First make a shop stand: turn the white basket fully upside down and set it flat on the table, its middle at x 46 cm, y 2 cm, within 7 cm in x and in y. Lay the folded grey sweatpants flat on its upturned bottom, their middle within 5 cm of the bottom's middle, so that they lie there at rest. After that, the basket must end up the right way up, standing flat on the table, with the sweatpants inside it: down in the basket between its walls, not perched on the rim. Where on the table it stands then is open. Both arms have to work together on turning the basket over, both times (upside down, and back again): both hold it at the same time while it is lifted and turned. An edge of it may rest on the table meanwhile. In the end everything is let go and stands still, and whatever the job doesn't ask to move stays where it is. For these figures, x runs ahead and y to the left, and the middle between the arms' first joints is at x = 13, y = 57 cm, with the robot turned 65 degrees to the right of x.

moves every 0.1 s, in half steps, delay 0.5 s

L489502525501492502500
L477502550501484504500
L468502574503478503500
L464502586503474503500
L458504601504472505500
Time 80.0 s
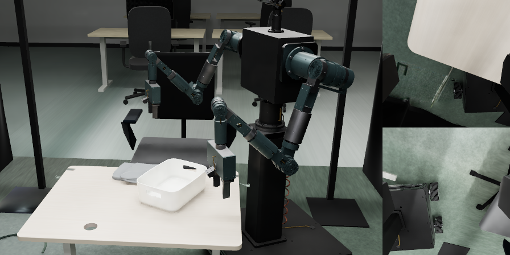C520 R451678793498600499468500595080e508664823 L527683599504600503468499595080e586665615

L456506608504468505500
L456506608504468505500
L454504608504468505500e491498547
L458502601504470505500e492496526
L461504591502472506500
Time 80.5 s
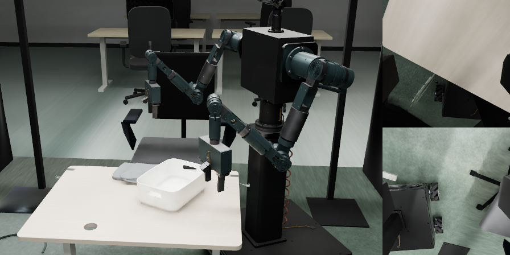C520 R451678793498600499468500595080e508664823 L520684614501600504449497586080e582666627

L465502585504476505500
L470502575503480503500e490494520
L474500561501484502500e489494497
L480500547501486502500
L488498527501492502500
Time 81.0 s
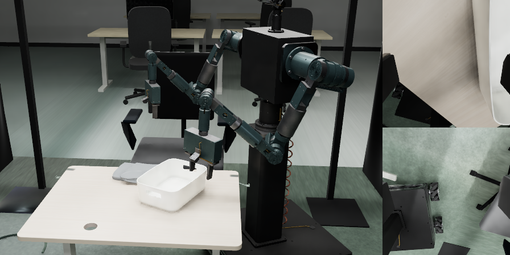C520 R451678793498600499468500595080e508664823 L508686641494600505425492566080e579666642

L497498509e496498495
L498496501e496500489
L497496499
L499496503
L499496503
